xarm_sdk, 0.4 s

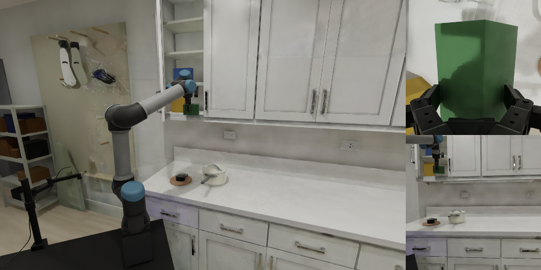R 439 435 614, 25 59 -77, -30 -71 -64, 71. Camera 34 -975 724, 34 91 -22, 94 -34 0
arm.set_servo_cartesian([439.0, 435.3, 614.1, -140.2, -0.1, -23.0])
arm.set_gripper_position(707)

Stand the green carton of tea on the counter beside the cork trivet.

arm.set_servo_cartesian([416.1, 341.3, 545.4, -140.6, -0.2, -23.3])
arm.set_gripper_position(347)
